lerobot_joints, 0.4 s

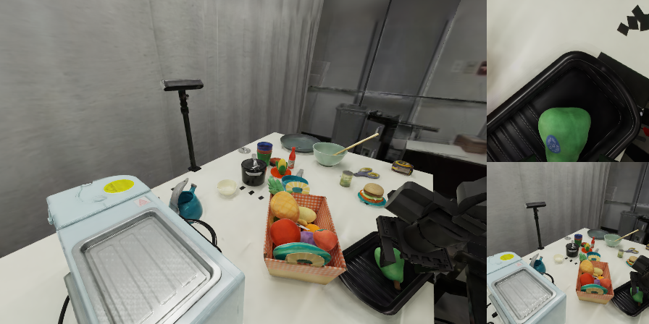R joints -3 105 57 -28 24 56, 332 -53 57, 21 -42 -88, -88 -47 1, 74. Camera 437 430 500, 55 -69 -47, -77 -63 2
{"j1.pos": -3.0, "j2.pos": 104.6, "j3.pos": 57.2, "j4.pos": -28.0, "j5.pos": 24.0, "j6.pos": 55.7, "grip.pos": 100}

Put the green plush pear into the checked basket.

{"j1.pos": -4.2, "j2.pos": 108.1, "j3.pos": 57.1, "j4.pos": -24.2, "j5.pos": 22.9, "j6.pos": 52.8, "grip.pos": 100}
